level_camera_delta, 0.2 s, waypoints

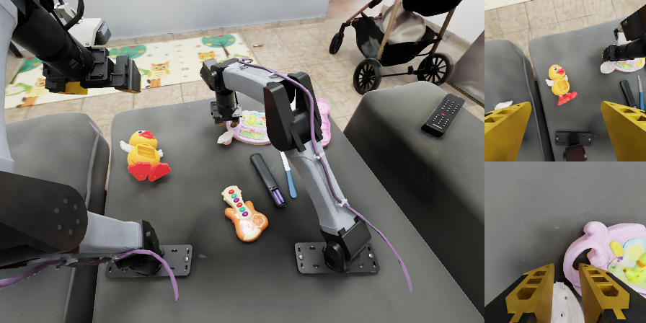R -47 540 562, -1 96 27, 100 -2 9, 30. L -272 264 371, -2 88 47, 100 -1 5, 93. Camera 570, 1 81 58, 100 -1 0

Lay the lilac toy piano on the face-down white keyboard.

R500505501500500501499
